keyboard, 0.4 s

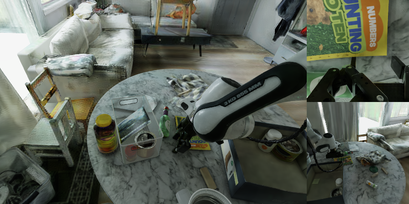R 126 574 430, -34 94 4, -12 0 -99, 65. Camera 587, 4 63 77, 100 -6 0

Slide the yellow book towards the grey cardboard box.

> d19 f1 w32 k1 e2 l6 x1
